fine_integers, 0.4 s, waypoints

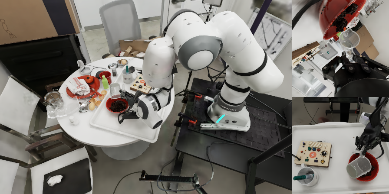R 597 40 158, 86 -51 -8, 43 64 64, 27. Camera 217 620 879, 23 -61 -75, -93 -36 0
59671,3971,15819,9508,13484,1241,2675

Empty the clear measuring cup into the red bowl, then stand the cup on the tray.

60382,4848,15993,8354,13528,589,12
